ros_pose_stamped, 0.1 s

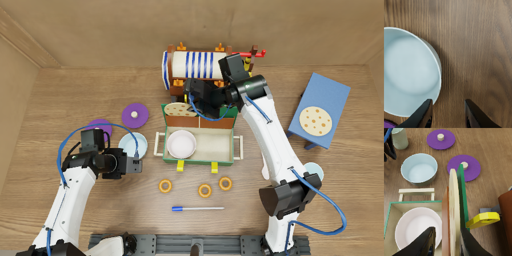R 435 18 259, 8 75 -65, 99 -10 1, 21. L 281 271 98, 18 -14 -97, -98 1 -18, 27. Camera 148 -5 869, 33 3 -94, 0 -100 -3
right_pose: {position: {x: 0.4346, y: 0.0185, z: 0.2588}, orientation: {x: -0.674, y: -0.611, z: -0.310, w: 0.277}}
right_gripper: {position: 0.0210}
left_pose: {position: {x: 0.2810, y: 0.2712, z: 0.0983}, orientation: {x: -0.694, y: 0.711, z: -0.115, w: 0.014}}
left_gripper: {position: 0.0275}

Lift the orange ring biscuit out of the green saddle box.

right_pose: {position: {x: 0.4380, y: 0.0105, z: 0.2699}, orientation: {x: -0.670, y: -0.611, z: -0.319, w: 0.277}}
left_pose: {position: {x: 0.2889, y: 0.2743, z: 0.0978}, orientation: {x: -0.692, y: 0.709, z: -0.134, w: 0.014}}
left_gripper: {position: 0.0268}
